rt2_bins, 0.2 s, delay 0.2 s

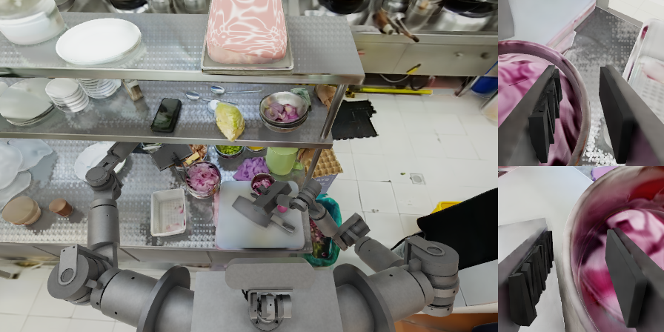R 455 -1 97, 52 53 -67, 71 -71 0, 31. L 495 320 170, -63 -44 -64, -57 82 1, 23. Camera -102 37 1184, 55 -1 -84, -1 -100 0

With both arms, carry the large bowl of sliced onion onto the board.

0 128 128 137 128 128 128 174 128 128 128 128 128 128 196
